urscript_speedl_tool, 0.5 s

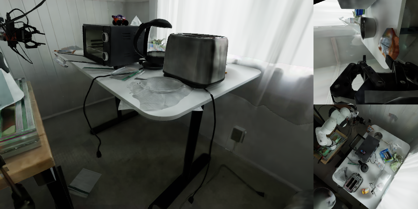R -726 122 1062, 69 22 69, -19 97 -13, 55. Camera 236, 1 49 87, 100 -2 0

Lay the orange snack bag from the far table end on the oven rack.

speedl(in_tool([-0.014, 0.003, 0.001, 0.00, 0.01, -0.01]), a=5)
rq_move(94)
